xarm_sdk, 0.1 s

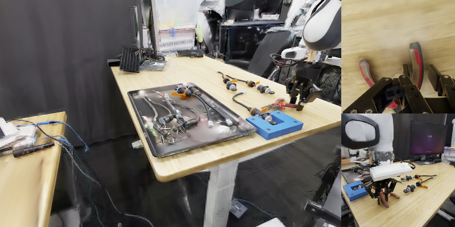R 374 -234 18, 0 0 -100, -86 51 0, 34. Camera 206 534 346, 66 -58 -48, -67 -74 -3
arm.set_servo_cartesian([373.8, -234.1, 17.5, 179.8, -0.1, -120.5])
arm.set_gripper_position(329)

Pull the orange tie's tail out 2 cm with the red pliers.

arm.set_servo_cartesian([373.4, -233.7, 29.6, 179.8, -0.1, -120.5])
